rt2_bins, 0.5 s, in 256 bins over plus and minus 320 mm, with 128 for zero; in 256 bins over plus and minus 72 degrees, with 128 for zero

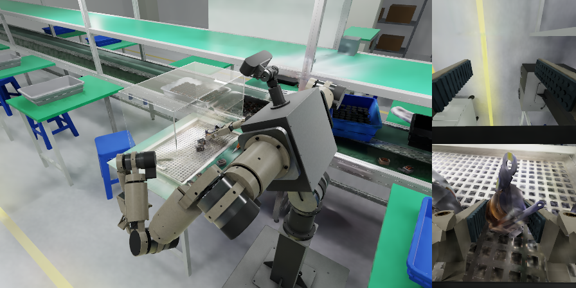R 600 -303 29, 81 15 -56, 18 -98 -1, 41. L 371 455 91, -2 1 -100, 1 -100 -1, 75. Camera -255 806 923, 48 -67 -56, -81 -59 0

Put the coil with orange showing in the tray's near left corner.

0 125 141 149 128 128 128 255 128 128 128 128 128 128 1
